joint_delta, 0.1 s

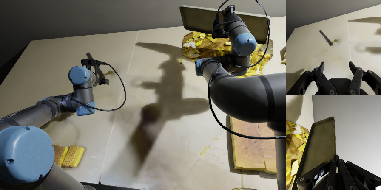R joints -81 -135 -79 24 90 -84, 916 -307 310, 97 18 -16, 17 -8 98, 4. L joints -80 -98 -122 -15 101 13, 601 339 191, 55 27 -79, 8 -96 -27, 87. Camera 0 -199 937, 54 28 -79, 16 -96 -23

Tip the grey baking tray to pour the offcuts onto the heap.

R565579421416393598496 L500500500500500500501
